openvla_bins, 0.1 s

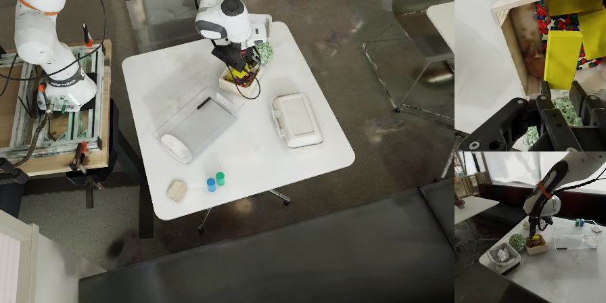R 81 -343 1409, 19 28 94, -74 -59 33, 28. Camera 1200, -2 -45 -89

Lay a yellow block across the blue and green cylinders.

125 134 118 129 129 128 0
